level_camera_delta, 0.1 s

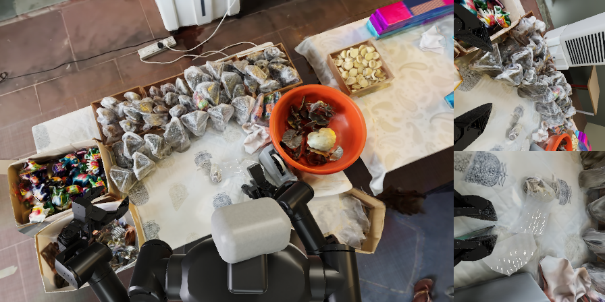R 81 1350 271, -29 87 39, 86 6 50, 25. L -406 1142 206, 30 59 75, 93 2 -38, 92. Camera 1381, -1 96 30, 100 1 0

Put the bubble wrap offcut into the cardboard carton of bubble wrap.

R500499504498494497499
